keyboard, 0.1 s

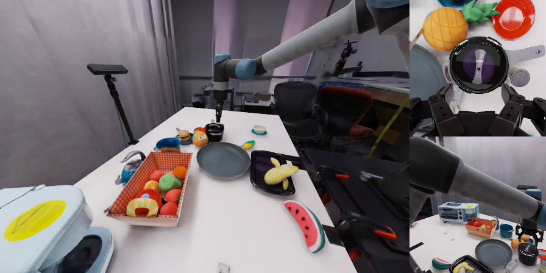R 79 280 687, 0 100 -1, 20 1 98, 70. Camera 427, 0 50 86, 100 0 0

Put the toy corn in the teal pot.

> d17 f5 s7 q4
